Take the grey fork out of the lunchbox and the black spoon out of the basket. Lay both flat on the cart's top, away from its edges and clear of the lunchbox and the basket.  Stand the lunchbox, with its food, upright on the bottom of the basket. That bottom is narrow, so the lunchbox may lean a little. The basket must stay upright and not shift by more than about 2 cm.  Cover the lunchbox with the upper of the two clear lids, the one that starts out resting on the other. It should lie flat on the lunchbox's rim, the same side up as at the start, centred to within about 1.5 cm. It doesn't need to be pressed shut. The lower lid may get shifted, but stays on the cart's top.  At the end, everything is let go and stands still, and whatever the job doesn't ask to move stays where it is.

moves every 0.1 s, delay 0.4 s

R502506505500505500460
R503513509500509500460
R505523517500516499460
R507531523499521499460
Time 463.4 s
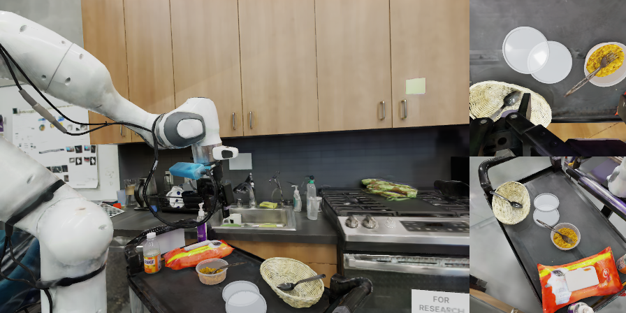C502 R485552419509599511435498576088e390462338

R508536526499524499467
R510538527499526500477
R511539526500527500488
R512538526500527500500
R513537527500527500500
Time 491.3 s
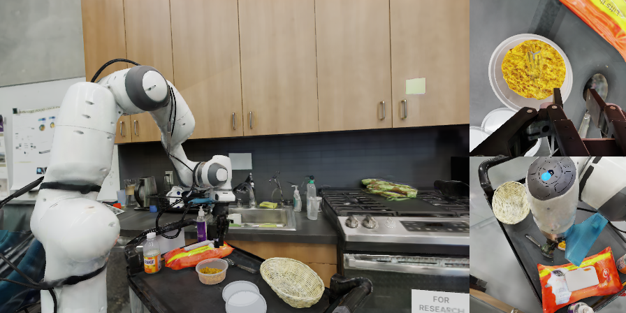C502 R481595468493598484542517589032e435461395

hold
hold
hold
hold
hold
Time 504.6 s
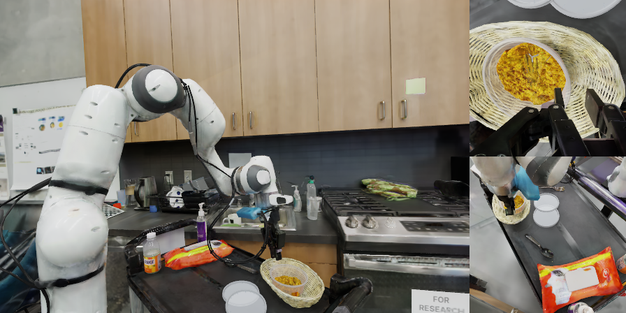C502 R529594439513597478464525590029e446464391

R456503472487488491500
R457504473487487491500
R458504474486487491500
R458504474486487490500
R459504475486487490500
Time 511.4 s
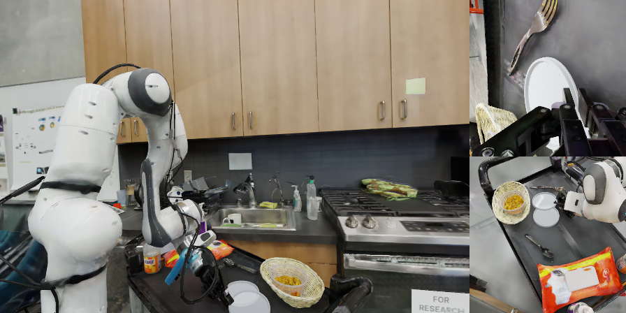C502 R493613410561564454449577538012e436462396

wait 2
R499491500
R499483500
R498473501
R498466502500502499490
R495453506497507498490
R491443510495512498490
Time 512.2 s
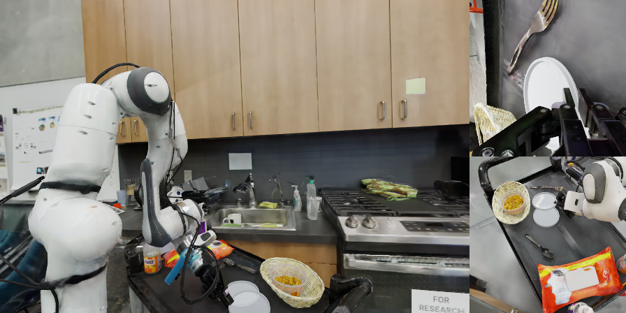C502 R492612411561565455447576538012e435461395

R492433516491517498490
R494427523489520498491
R504437524489520498491
R512449522489519499491
R522466517489519500491
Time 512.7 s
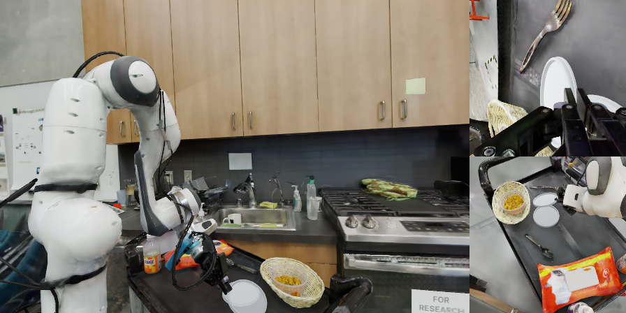C502 R491600413556565449450576542009e430458388

R528478514488518501491
R533488513488518502491
R535494513489518502491
R535497516489519502491
R534498519489519502491
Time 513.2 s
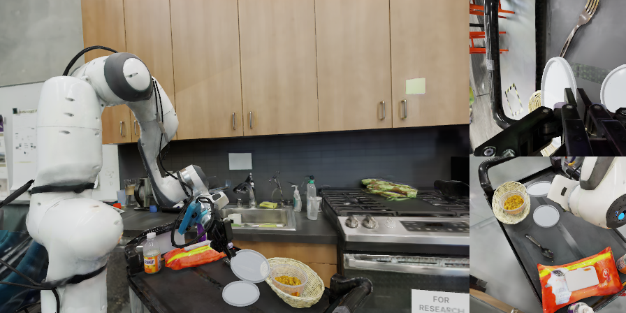C502 R498581421546560434460580545009e429458389

R532500522489518502491
R531501524489518503491
R518502520491514503491
R514503521492513503491
R510502520492513502491
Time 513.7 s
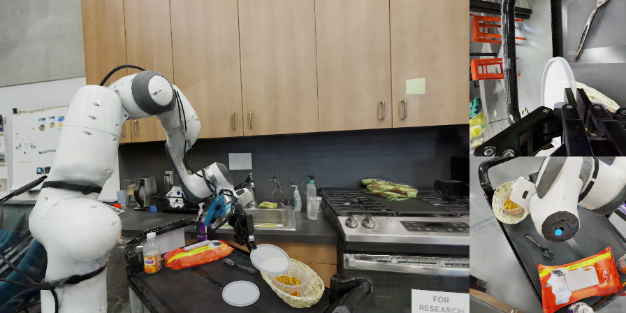C502 R515579424533554423467583545009e440466400

R508500520492513502491
R503500517493511503491
R501501516494510503491
R498501514495509503491
R497499513495509503491
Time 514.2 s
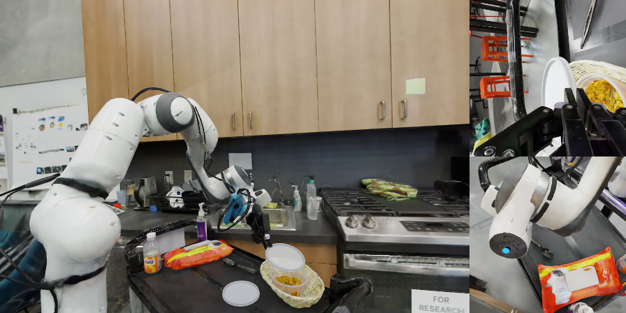C502 R526580429524550416472586543009e449476410

R495499513495508503491
R494499512495508503491
R493499512495508502491
R493499512495508502491
R491499511496507503491
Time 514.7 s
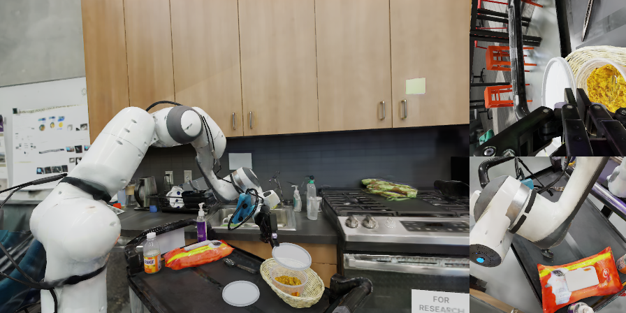C502 R532581432519548414474587543009e454483415

R488499510496507503491
R485499508497506503491
R484498508497506503491
R483498507497505503491
R483497507497505503491
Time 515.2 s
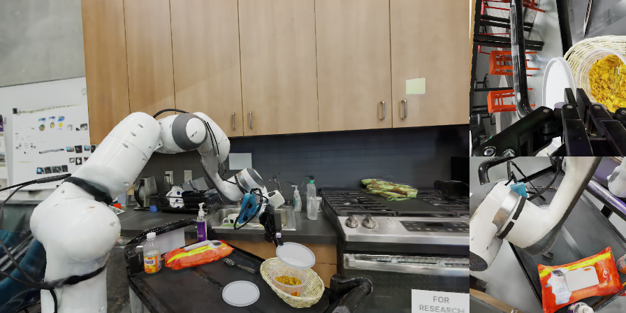C502 R535581433516546413476588542009e456487418

R485497506496504502491
R488497504497503501491
R492498502
R497498500
R500498498
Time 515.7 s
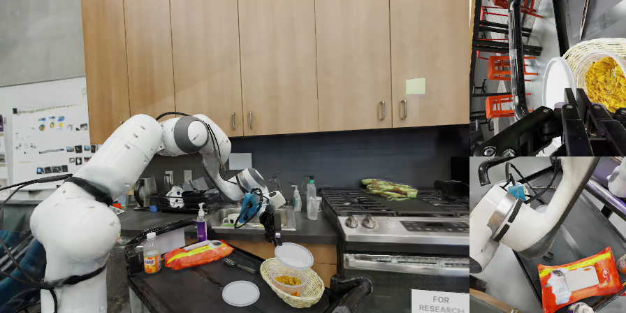C502 R533582435512546412476587542008e456489419

R501499497
R501499497
R501500497
R501500498
hold
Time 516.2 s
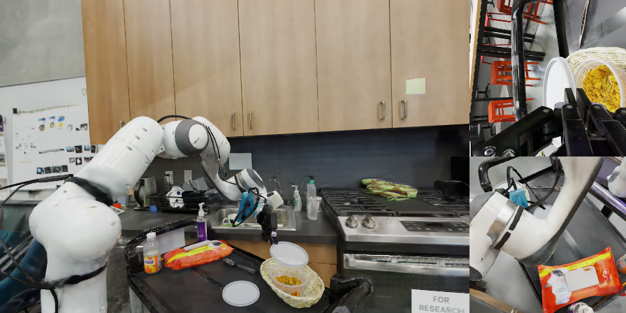C502 R531581436510544411476588540008e456491420

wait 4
R498509500
R497518499501500501491
R496527499
R497531499502499501491
R498528499
R498525499
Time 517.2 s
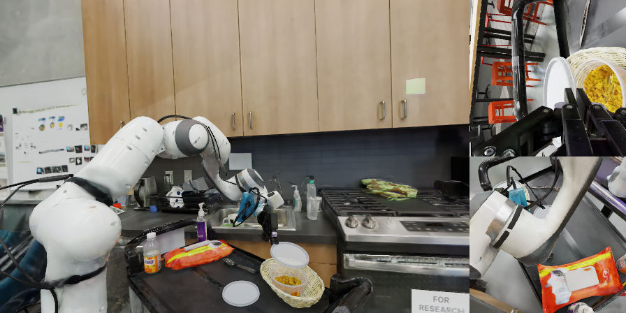C502 R531582435510544411475588541008e457491420

R499521500
R499516500
R499512500
R500508501
R500507501
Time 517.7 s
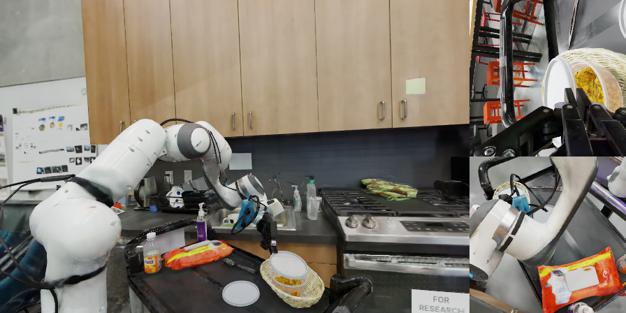C502 R530590435510545411474587541008e457494421

R500506501
R500506501502500500519
R500505500501500500519
R499504499501500500519
R499503499501500500510
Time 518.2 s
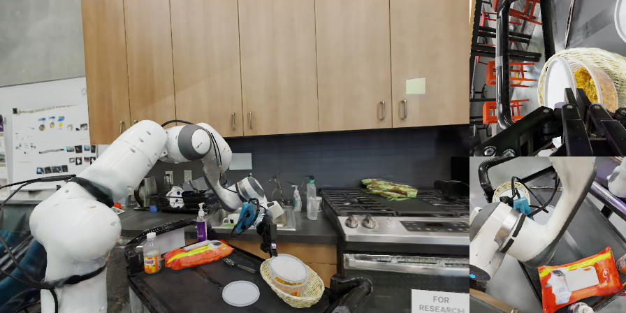C502 R530591435510545411474587541008e458494422

hold
hold
hold
hold
hold
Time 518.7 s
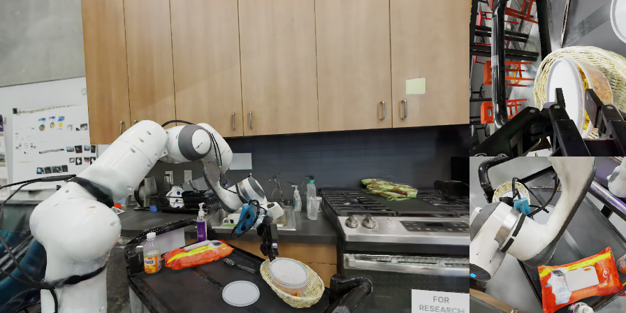C502 R530593435510546412474587542028e458494422

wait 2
R499500502504501499500
R498501503508503498500
R497502504514504497500
R496502505518505496500
R495499502515504496500
R494498500514504497500
R493500500514503497500
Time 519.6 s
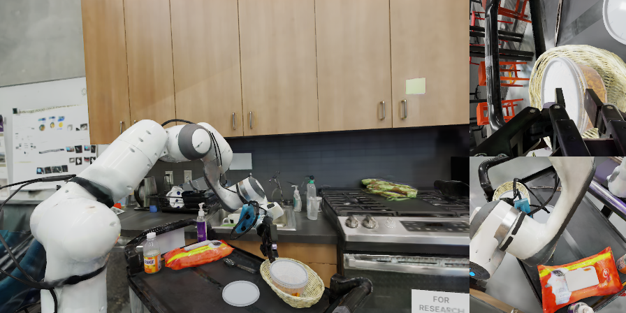C502 R530595437509552415477584549028e458492420

R493501500510502498500
R494500498505501499500
R495499497
R496500498
R497501499
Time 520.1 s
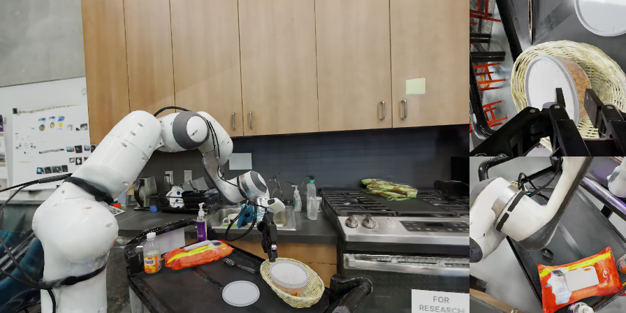C502 R529596439508567426484574566028e457485415

R498500499
hold
hold
hold
hold
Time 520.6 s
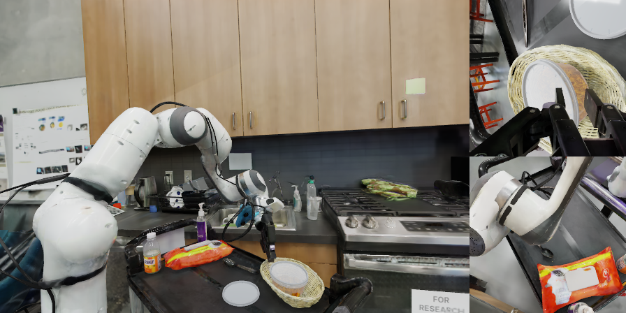C502 R528596438507568427484573567028e456483413

hold
hold
hold
R500497504
R499494508
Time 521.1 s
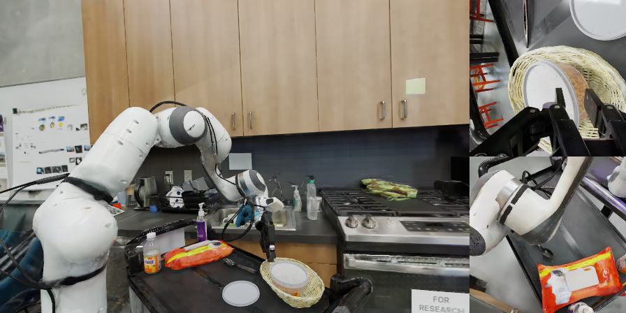C502 R528595438507568427484573567028e456482413

R498478515500500500540
R498464521500500500540
R498445519506500501540
R498432515512500503540
R499430507515500504538
R499433500516500505529
R497456494510499504519
R496479493505499504510
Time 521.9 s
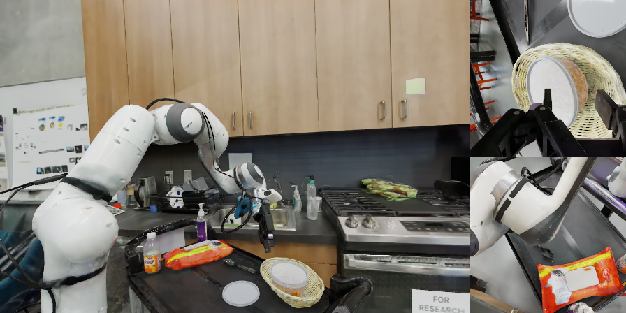C502 R527585445508573432485568572059e453478410

R496498495501498503500
R497507498499498503500
R500508500499498502500
R502506501
R504504501
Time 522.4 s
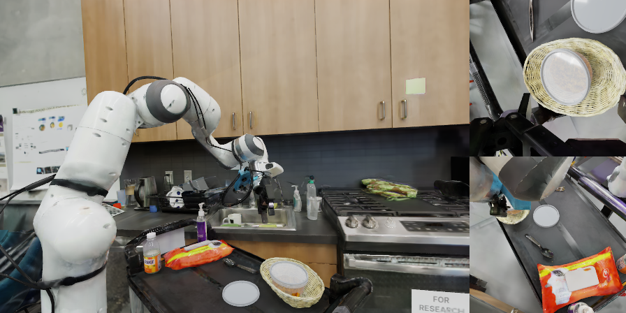C502 R527566445506582443485557581088e447469401

R504502501
R504501501
R503500501
R503499502
R502498502
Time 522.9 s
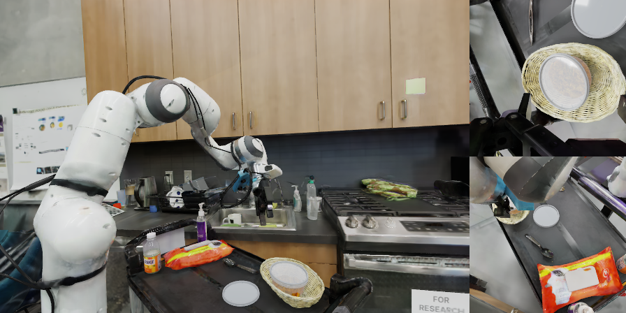C502 R526568444505582443482557580088e447469401

R502498502
R502499501
hold
hold
hold
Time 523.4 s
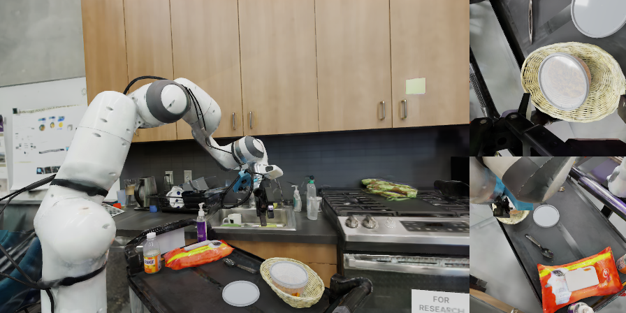C502 R527568445505582443482557580088e448469401

R500499498
R500498498
R500498498
R500498498
R499498498
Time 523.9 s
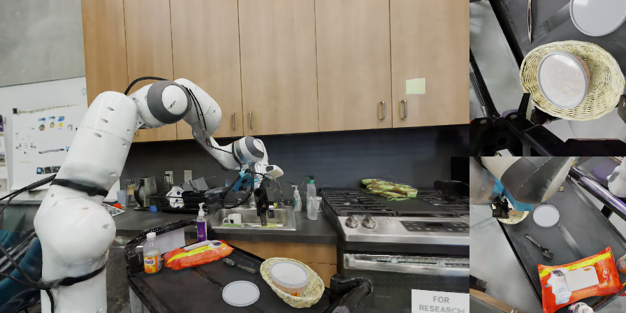C502 R527568445505582443482557580088e448469401

R499498498
R499498499
R500499499
hold
hold
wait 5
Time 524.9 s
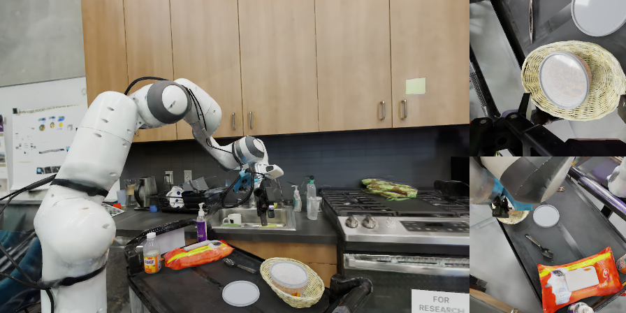C502 R527568445505582443482557580088e448469401

hold
hold
hold
hold
hold
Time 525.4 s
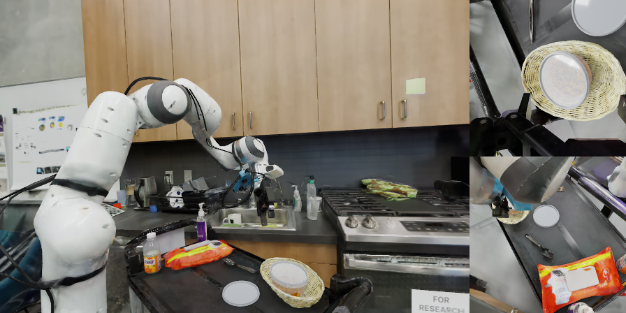C502 R527568444505582443482557580088e448469401

done
